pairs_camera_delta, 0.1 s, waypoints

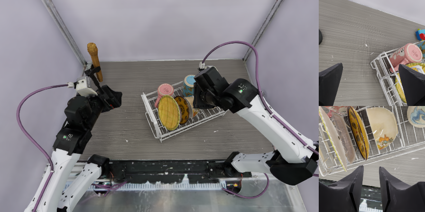R 162 -13 676, -12 -12 99, 99 -3 12, 26. L -210 -45 685, 14 -71 69, 91 -18 -37, 89. Camera 856, -2 -49 -87

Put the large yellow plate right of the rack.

R: position x=-35 y=+18 z=-9 rotation rx=-2.8 ry=-1.2 rz=-6.1 grip=-1
